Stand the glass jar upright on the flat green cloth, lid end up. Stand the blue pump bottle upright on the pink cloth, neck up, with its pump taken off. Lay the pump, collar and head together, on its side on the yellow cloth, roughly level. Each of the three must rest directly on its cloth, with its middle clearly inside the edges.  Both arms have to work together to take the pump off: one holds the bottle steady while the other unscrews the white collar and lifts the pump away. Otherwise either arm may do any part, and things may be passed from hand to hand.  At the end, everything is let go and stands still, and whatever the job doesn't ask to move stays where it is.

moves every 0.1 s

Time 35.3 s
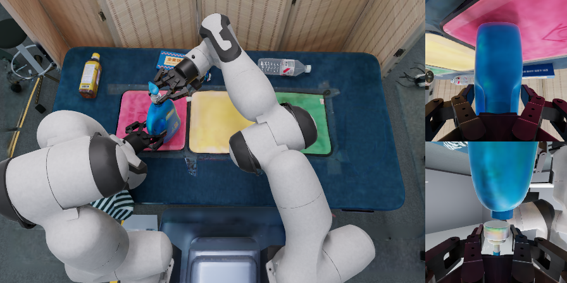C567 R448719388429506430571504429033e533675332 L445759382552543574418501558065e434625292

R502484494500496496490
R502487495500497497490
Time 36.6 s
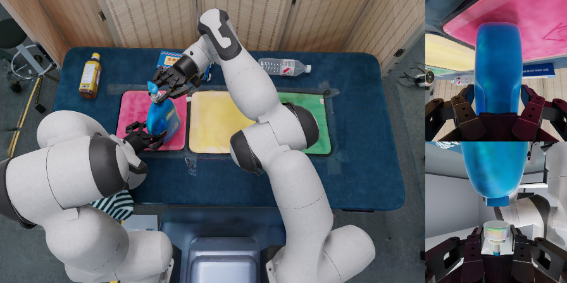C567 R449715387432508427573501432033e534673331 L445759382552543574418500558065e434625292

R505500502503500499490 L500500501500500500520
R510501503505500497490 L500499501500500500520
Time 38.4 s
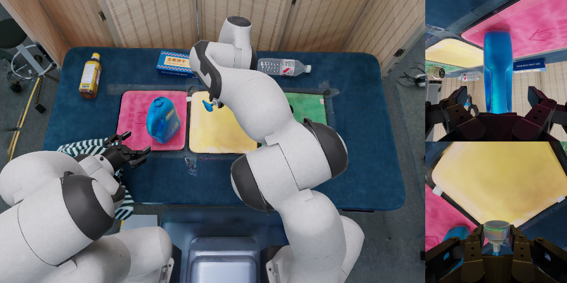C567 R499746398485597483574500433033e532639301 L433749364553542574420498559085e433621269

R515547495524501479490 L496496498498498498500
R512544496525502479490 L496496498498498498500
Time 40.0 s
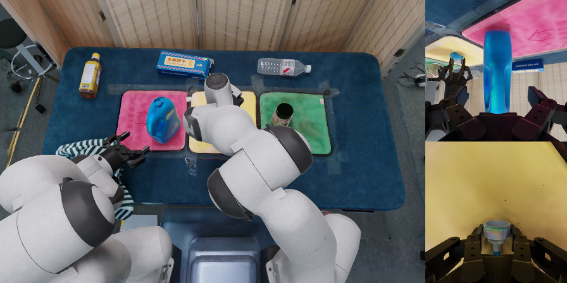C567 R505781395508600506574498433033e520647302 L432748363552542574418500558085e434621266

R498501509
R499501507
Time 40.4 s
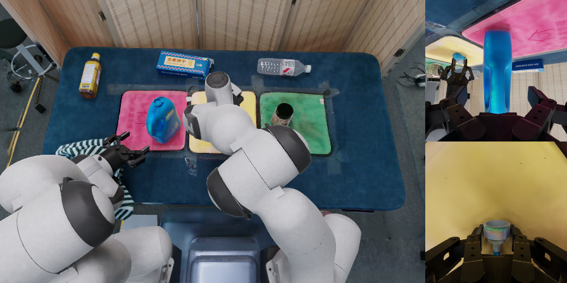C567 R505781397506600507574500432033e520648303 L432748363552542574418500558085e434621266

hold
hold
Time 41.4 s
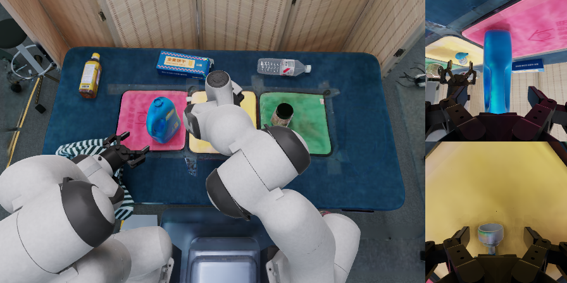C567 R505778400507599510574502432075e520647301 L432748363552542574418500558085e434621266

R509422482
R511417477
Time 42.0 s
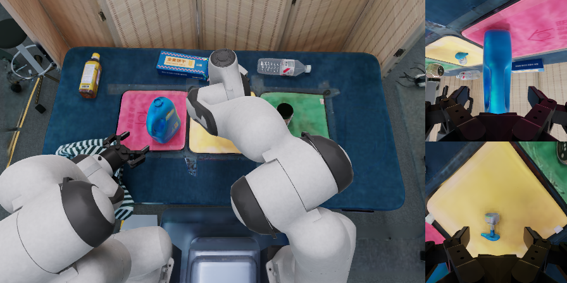C567 R507752397504599510575504434075e532634291 L432748364552542574418500558085e434621266

R509496484497502497500
R508499487498502497500
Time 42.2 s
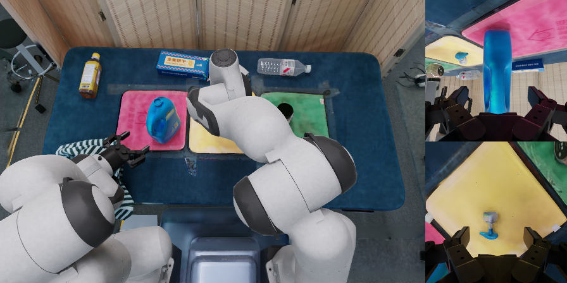C567 R507752397504599510574503433075e533633291 L432748364553542574418500558085e434621266

R507498488498501497500
R506498489498501497500
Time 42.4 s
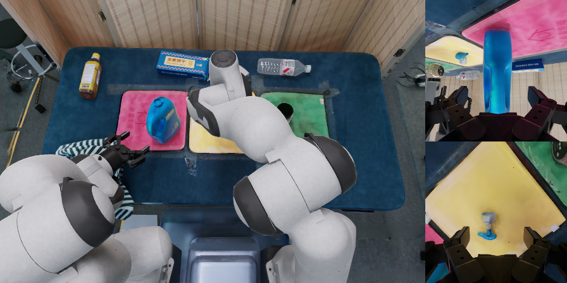C567 R508752396505599509574502433075e533633291 L432748364553542574418500558085e434621267

R504497490
R502495492
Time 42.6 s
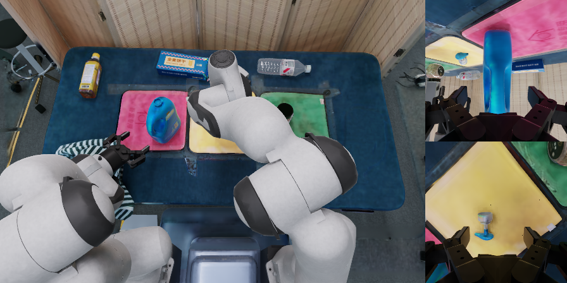C567 R508752395507599508574500432075e533633291 L432748364553542574418500558085e434621267

R501495495
R500496497
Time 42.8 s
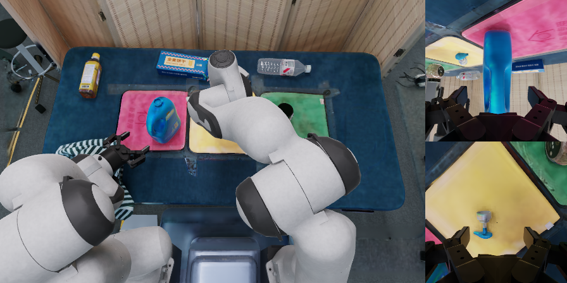C567 R508752394507599508574500432075e534632290 L432748364553543574419500558085e434621267

R500498498
hold
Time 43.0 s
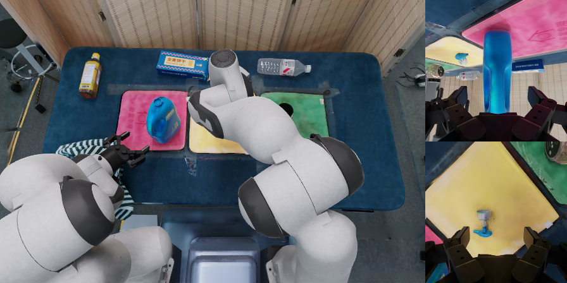C567 R508751393506600508574501432075e535632290 L432748364553543574419500558085e434621267

hold
R500502501
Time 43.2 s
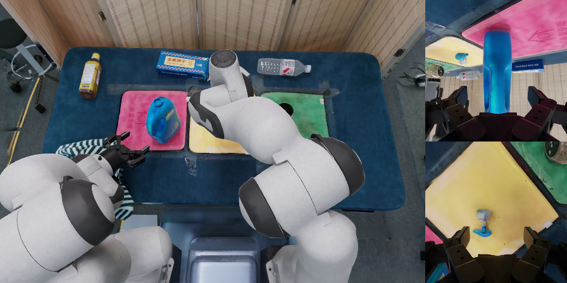C567 R509751393506600507574500432075e535632290 L432748364553543574419500558085e434621267

R500502502
R500501502
R500501503
R500501503
R500501503
R500501503
R500501503
R500501503
R500501503
R500501503
R500501503
R500501503
R500501502
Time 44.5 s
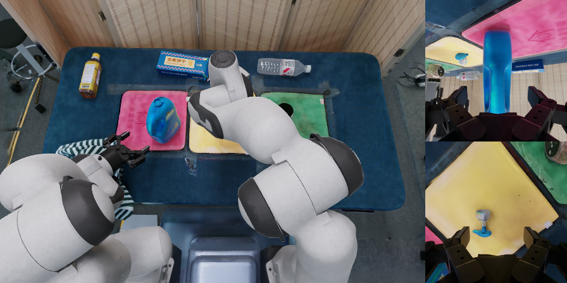C567 R508751393507600507574500433075e535632290 L432748364553543574419500558085e434621267

hold
hold
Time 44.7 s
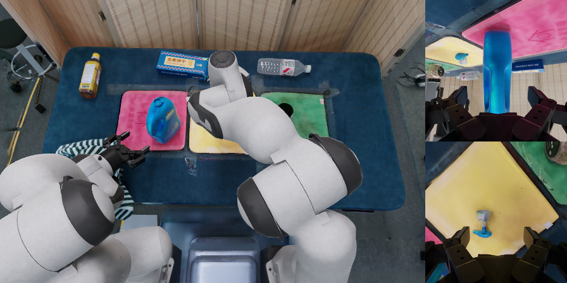C567 R508751394507599508574500433075e534632290 L432748364553543574419500558085e434621267

hold
hold
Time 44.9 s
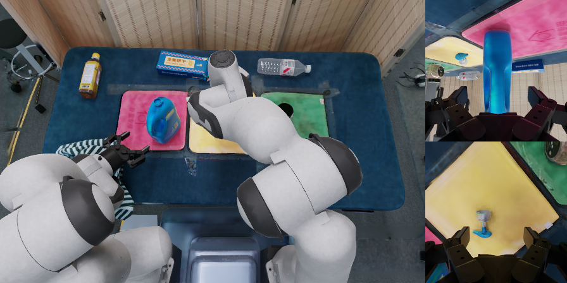C567 R508752394507599508574500433075e534632290 L432748364553543574419500558085e434621267

done
